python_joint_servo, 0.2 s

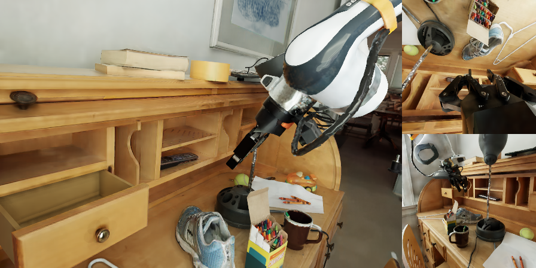R joints -11 0 7 -140 36 169 -45, 590 -60 246, 50 7 -86, -12 99 1, 46. Camera 359 468 451, 52 -82 -25, -83 -55 10
arm.servo_j([-0.191, 0.008, 0.125, -2.440, 0.630, 2.946, -0.781])
arm.gripper.move(0.046)

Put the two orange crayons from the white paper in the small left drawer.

arm.servo_j([-0.238, -0.036, 0.074, -2.466, 0.921, 2.904, -1.178])
